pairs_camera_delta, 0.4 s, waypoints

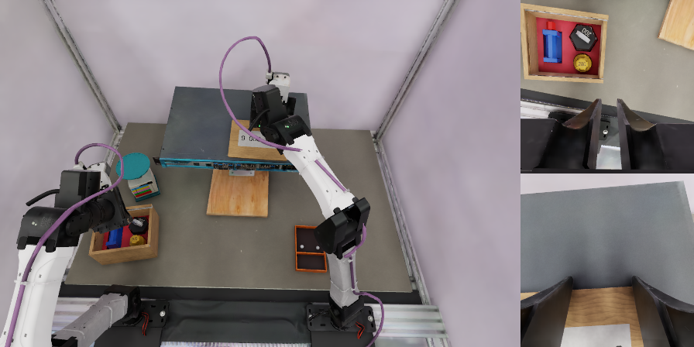R 32 -173 890, 4 -48 87, 99 12 2, 70. L -353 117 750, -3 -2 100, 96 -29 3, 19. Camera 964, 3 -57 -82

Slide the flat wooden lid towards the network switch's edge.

R: position x=+1 y=+36 z=-15 rotation rx=-2.7 ry=+2.2 rz=+3.3 grip=+1 | L: position x=+0 y=+0 z=+0 grip=-1
